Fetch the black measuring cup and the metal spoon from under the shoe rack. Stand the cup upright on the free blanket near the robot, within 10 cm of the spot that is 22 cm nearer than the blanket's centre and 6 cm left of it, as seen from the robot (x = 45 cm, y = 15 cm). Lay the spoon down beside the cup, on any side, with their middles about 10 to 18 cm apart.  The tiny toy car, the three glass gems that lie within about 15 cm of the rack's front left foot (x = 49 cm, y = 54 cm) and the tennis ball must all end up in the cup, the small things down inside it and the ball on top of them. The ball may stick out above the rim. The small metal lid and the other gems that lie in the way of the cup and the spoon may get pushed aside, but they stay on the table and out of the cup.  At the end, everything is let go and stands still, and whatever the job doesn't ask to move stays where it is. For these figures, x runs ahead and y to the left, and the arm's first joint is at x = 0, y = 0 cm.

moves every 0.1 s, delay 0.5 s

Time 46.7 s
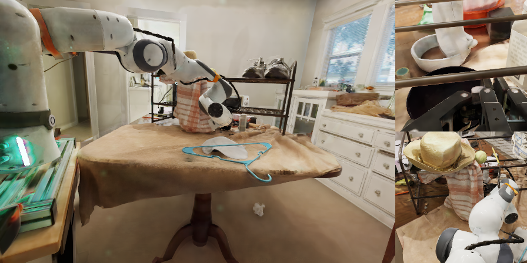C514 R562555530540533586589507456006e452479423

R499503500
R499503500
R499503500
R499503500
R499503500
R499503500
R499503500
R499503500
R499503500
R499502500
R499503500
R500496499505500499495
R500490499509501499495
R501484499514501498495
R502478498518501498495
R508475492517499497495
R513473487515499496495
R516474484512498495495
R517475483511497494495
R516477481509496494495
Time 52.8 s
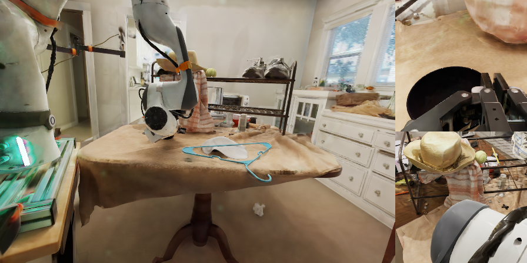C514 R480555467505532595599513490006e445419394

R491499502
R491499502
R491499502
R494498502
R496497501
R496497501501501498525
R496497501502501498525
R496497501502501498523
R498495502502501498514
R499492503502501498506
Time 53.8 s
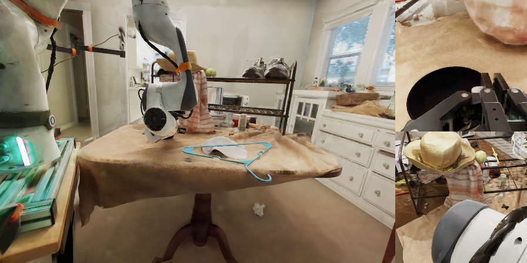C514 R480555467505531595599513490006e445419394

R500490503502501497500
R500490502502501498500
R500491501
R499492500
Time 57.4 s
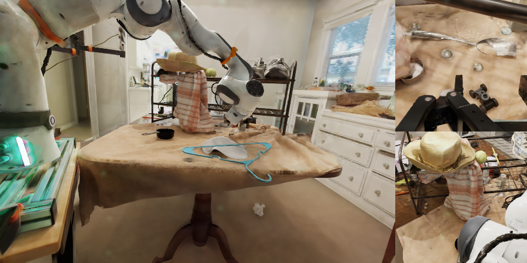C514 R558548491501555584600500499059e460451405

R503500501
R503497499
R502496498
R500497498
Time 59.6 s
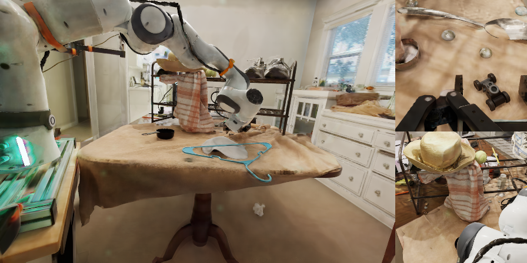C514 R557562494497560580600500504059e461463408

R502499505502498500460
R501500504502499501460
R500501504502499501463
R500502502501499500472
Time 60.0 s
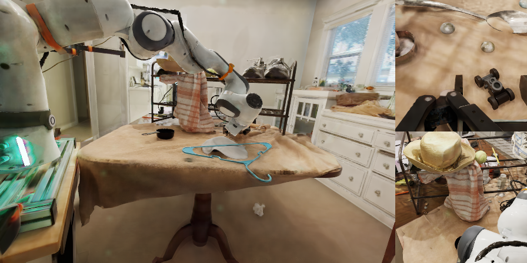C514 R558565495496560580600500505056e462467409

R500502502501499500477
R500502501500500500477
R499502500500500500477
R499502500
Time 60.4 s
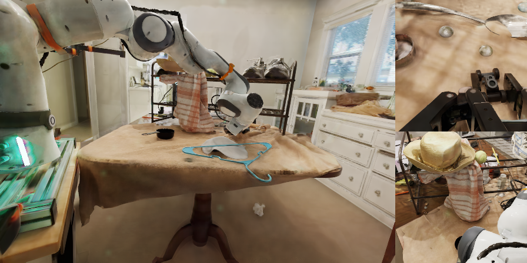C514 R558564496496559580600500505024e462468409

R499502500
R499502500
R499502500
R499502500
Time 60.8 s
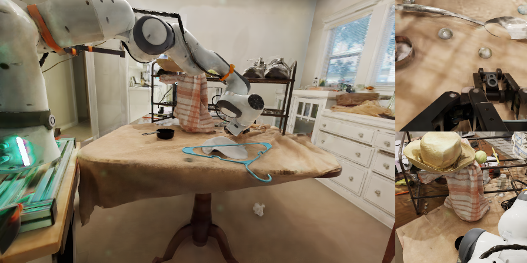C514 R558564497495558581600500506024e462468408

R499502500
R499502500
R499502500
R499502500
R499502500
R499502500
R499502500
R499502500
R499502500
R499502500
R499502500
hold
R498489496
R498477493
R494461486
R490444479
R476437468497502500490
R462436458496502499490
R442444447494503499490
R426452440493504499490
R414459437492504500490
R405464435492505501490
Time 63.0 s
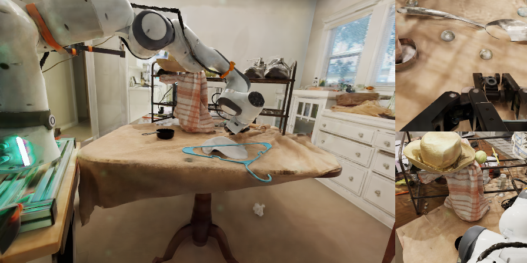C514 R557559494495559580600501505024e461461407

R399471440493506501490
R400471447494506500490
R402472460496506499490
R403472471497506498490
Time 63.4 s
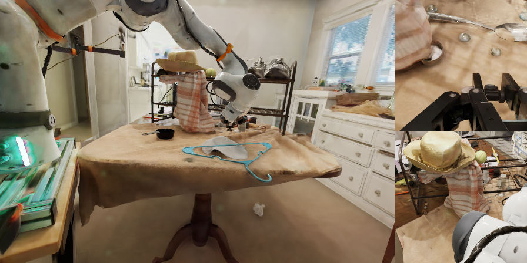C514 R547547483498564577600499503024e454439404

R403476484498507498490
R403481493498506498490
R404484499499506498490
R406486502499506498490
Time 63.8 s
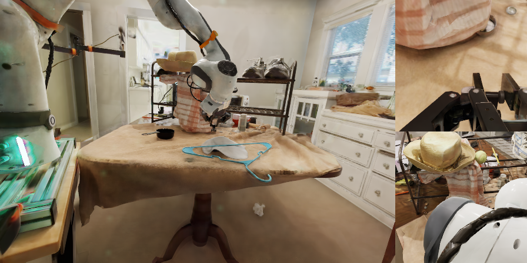C514 R522546469499571570600502499024e441419400

R418488501500506497490
R429489499500505497490
R455500496501504497490
R476511494502503497490
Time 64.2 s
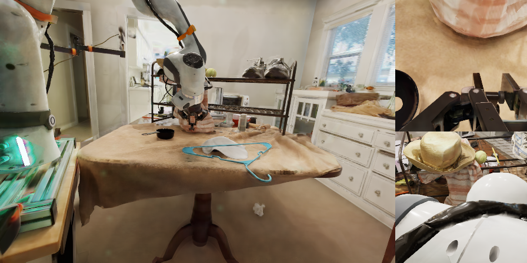C514 R495546468502574567600503494024e427408397

R494518493502503497490
R503523494502503497490
R506521497503502498490
R510518501504502498490
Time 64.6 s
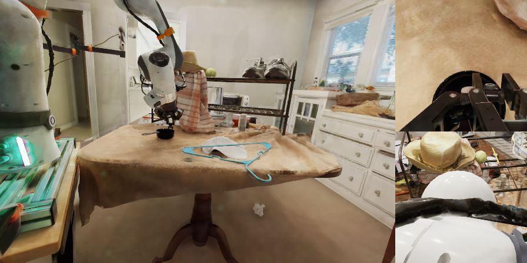C514 R470548470504576565600503491024e419404397

R513509502504503497490
R514501503504503497490
R514494504504503497490
R514490504504503497490
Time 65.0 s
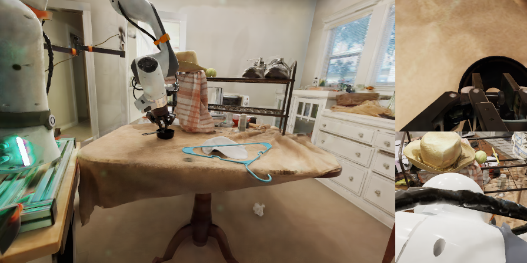C514 R466556468504577564600502491024e420405400

R514489504504503497490
R513489503504503497490
R510490502504502498490
R506492501503501498490
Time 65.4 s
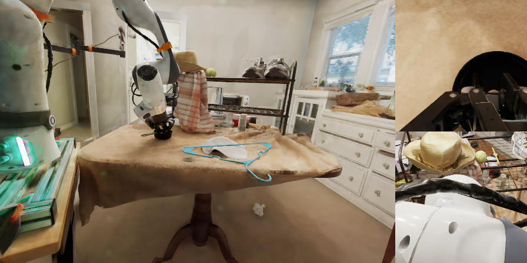C514 R466560468504577564600502491024e423408403

R502494500
R500495500
R498495500
R497496499
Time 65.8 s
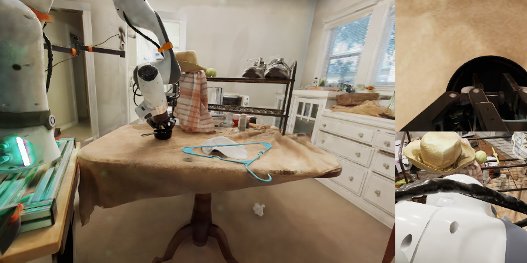C514 R468559468507575566599501489023e423408403

R497498499
R496500498
R496501498
R496501498
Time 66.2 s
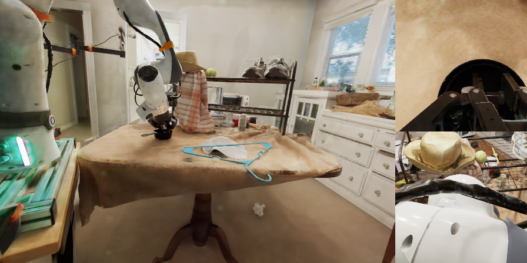C514 R470558469508574567599500489023e423408402

R497500499
R499500500
hold
hold
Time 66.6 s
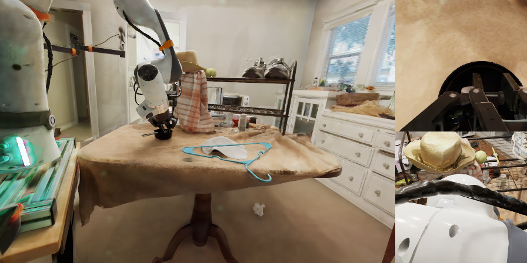C514 R470558469508574567599500489023e423407402

hold
hold
R500500501500500500514
R500500501500500500510
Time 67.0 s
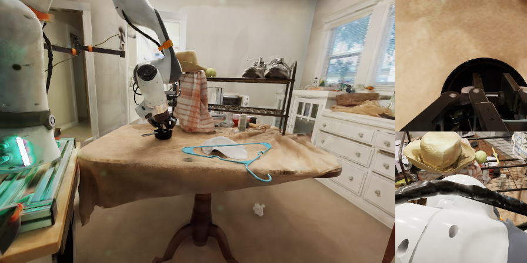C514 R469558468508574567599500489023e422407402

R500500501500500500510
hold
hold
hold
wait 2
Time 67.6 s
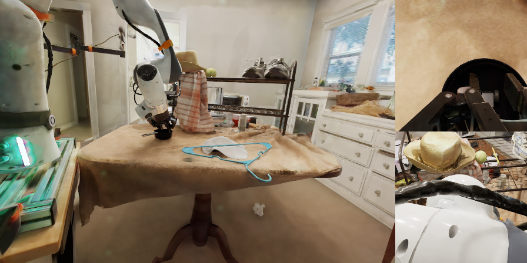C514 R469558468508574567599500489033e422407402

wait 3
R501489500
R502477500
R509465499501503503489
R515458496501505506489
R534463492504513513492
R551472488506520520500
R569483486510527526500
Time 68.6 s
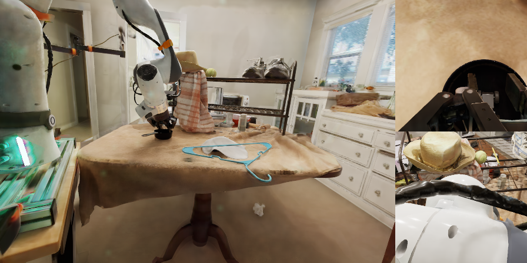C514 R469556469508573567599499489033e421406401

R582492488512531531500
R588499492513532533500
R590506496513532535500
R586513506513532535500
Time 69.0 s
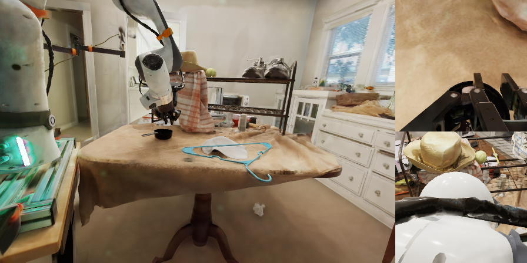C514 R476545470507572569598510480022e419403396

R583518514513532536500
R576523528514531536500
R572527539514531535500
R566531551514531534500
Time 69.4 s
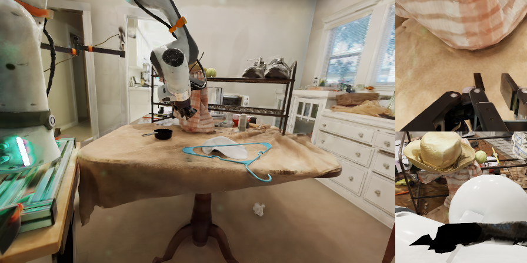C514 R499537467510564576579542455022e425405393

R561534560514531533500
R555537561512528530500
R551540557509525526500
R543543551506519518500
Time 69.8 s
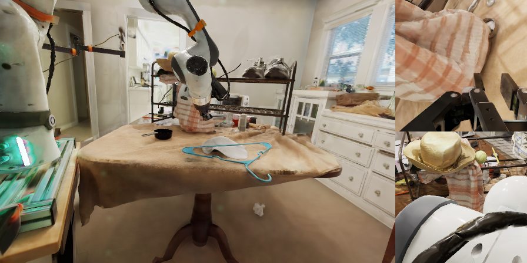C514 R520538473514557581542570443022e436413397

R536545546503514512500
R529543537501509506500
R524540529499506503500
R520531517499504502500
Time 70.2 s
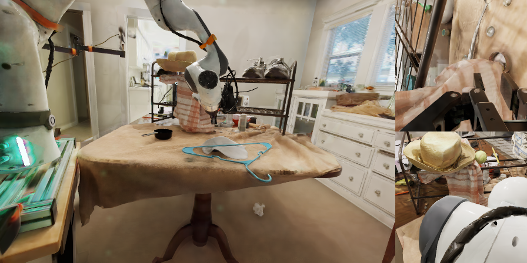C514 R532542491520551584503585447022e445425404

R517523508499504501500
R514517501499503501500
R512515498498503501500
R510514497498503501500
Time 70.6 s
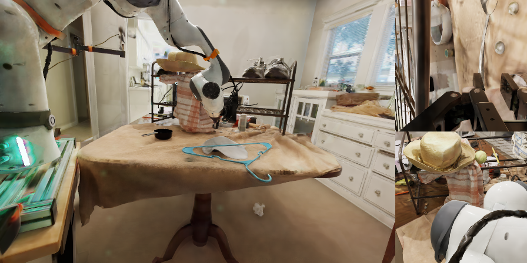C514 R537550503522550584491586450022e450436410

R509515496498503501500
R507514497
R505511498
R503506499
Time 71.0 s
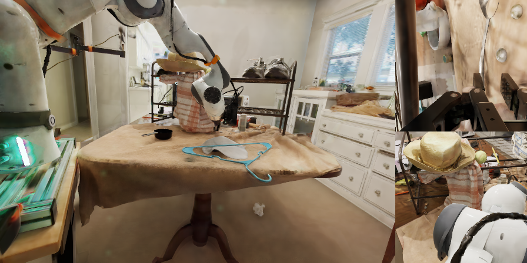C514 R539552506522550584490587451022e451441413

R502501500
R501498500
R500496499
R499497499
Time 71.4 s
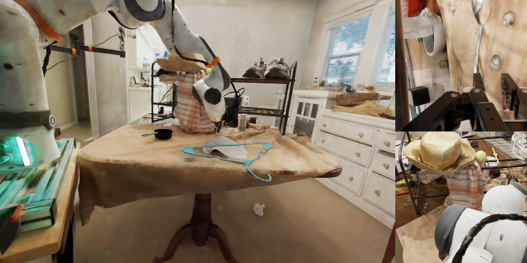C514 R541556505524552582488586450022e452443413

R498498499
R498498498
R498498498
R498498498
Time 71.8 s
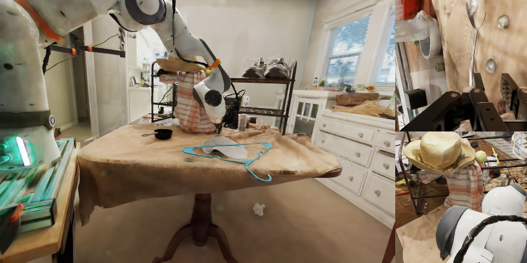C514 R542557506524552582488586450022e452445413

R498498499
R497498499
R497498499
R497498499
R498503504
R499508509
R501514514
R504519517
R508521521
R510521524
R512518527
R512516528
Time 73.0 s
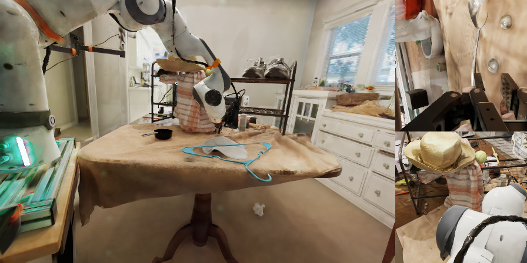C514 R541556507524551582488586450022e453445414

R512514529
R512513528
R512513526
R511512524
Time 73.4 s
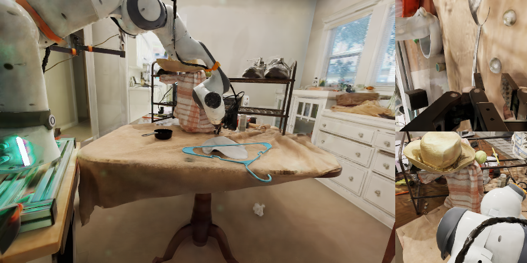C514 R542559511523551583487586451022e453449415

R510512522
R509512520
R508512516
R507512512
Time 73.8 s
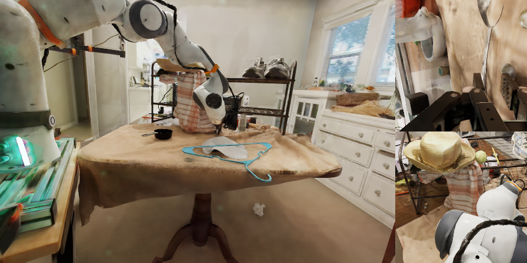C514 R543560517523551583487586451022e453454418

R506512508498500498478
R505511506498500498478
R504510505498500499481
R503510506499499499490
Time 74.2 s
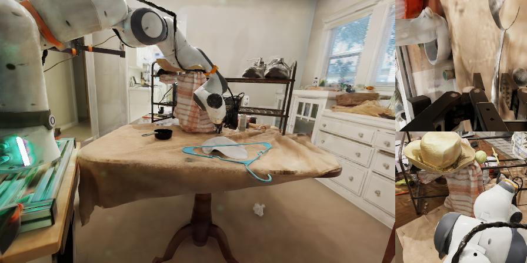C514 R544560522523551583487586451022e453458420

R503509506
R503506505
R502503503
R502499501
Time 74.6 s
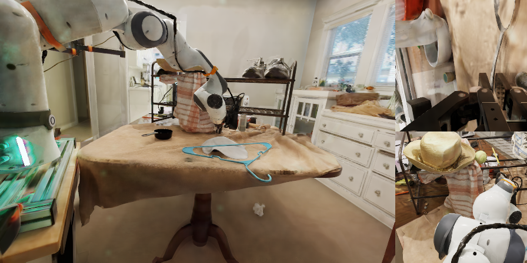C514 R545561522524551583487586451001e452460421

hold
R501498498
R500498498
R499498499
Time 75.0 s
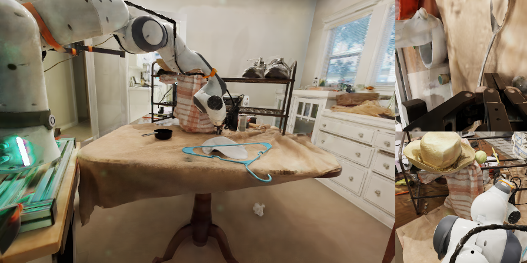C514 R546563524524552582488586450000e452463422

R499498499
R499498499
R499498499
R499498499
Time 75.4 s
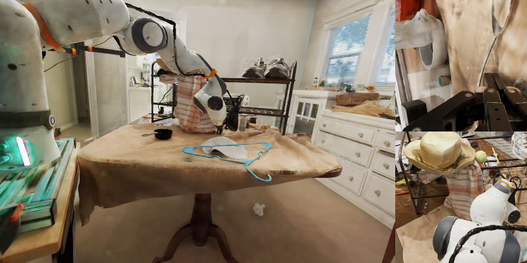C514 R546563524524552582488586450000e452463422

R499498499
R499498499
R499498499
R499498499
R499498500
R498498500
R498499500
R498499500
R497497494500501500500
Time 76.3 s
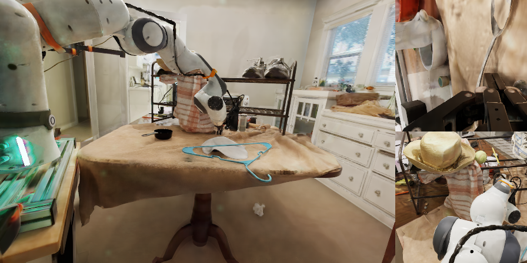C514 R546563524524552582488586450000e452463422

R497496488
R504495486501506501500
R511495486502511501500
R515496488503514500500
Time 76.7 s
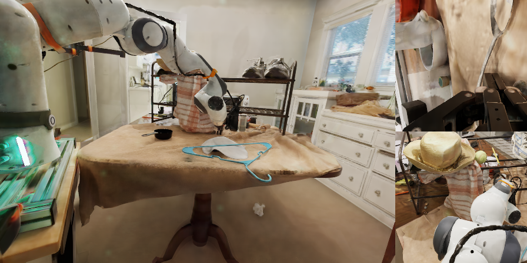C514 R546563524524551582488586450000e452463422

R516498490502515500500
R511501493501511499522
R507501496500507499522
R505501498499504498519
